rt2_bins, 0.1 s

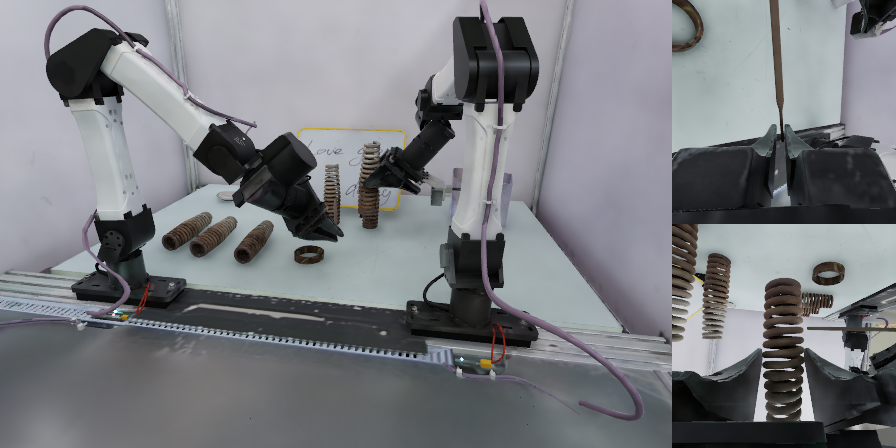R 297 -113 165, 9 62 -78, -99 1 -10, 48. L 96 -67 119, 73 -46 -51, 5 -71 71, 4. Camera -598 -197 403, 92 17 -36, 18 -98 0

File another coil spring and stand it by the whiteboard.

0 130 128 117 126 132 126 245 131 132 127 140 131 127 255
